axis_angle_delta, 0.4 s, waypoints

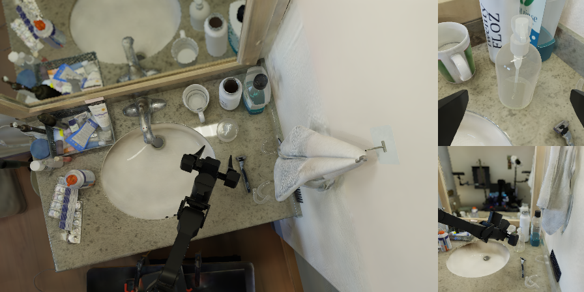R 418 -281 161, 70 -47 -53, -55 -83 1, 86. Camera 358 -273 1400, 7 -2 -100, -24 -97 0

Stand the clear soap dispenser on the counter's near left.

position: 7.4 -5.5 -6.4; rotation: -0.07 -0.65 -0.75 0.9
